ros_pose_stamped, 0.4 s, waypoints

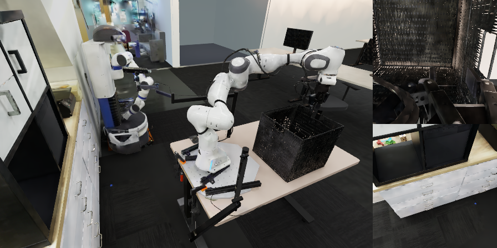R -641 134 258, 2 3 -100, -100 2 -2, 44. Camera 471 783 791, -33 -78 -53, -92 39 0
pose: {position: {x: -0.6411, y: 0.1345, z: 0.2576}, orientation: {x: -0.700, y: 0.714, z: 0.002, w: 0.017}}
gripper: {position: 0.0444}

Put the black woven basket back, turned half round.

pose: {position: {x: -0.4415, y: 0.1267, z: 0.2473}, orientation: {x: -0.699, y: 0.715, z: 0.002, w: -0.002}}
gripper: {position: 0.0442}
